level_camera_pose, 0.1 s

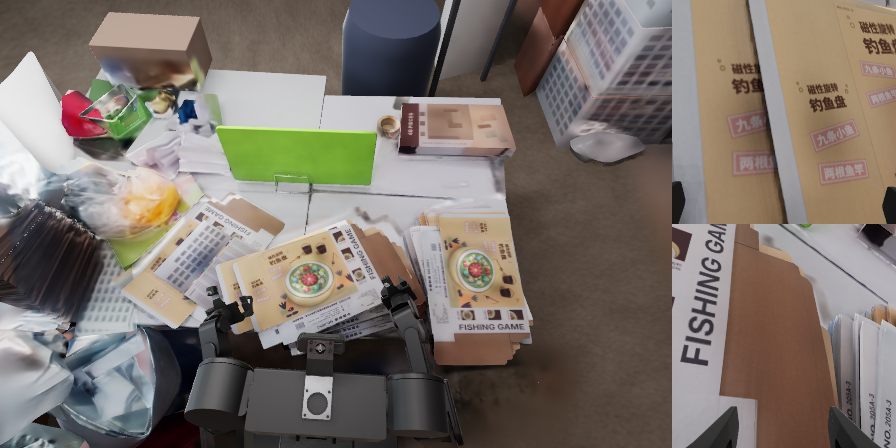R 204 1260 525, -9 47 88, 85 -43 31, 45. L -316 1270 449, 18 69 70, 89 -41 17, 99. Camera 1410, 1 86 51, 100 -1 0
R551815381491547588585457531045 L421818362518569570589459517099

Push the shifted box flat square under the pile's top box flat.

R552816381491548587581453534045 L419819360519570568588457519099
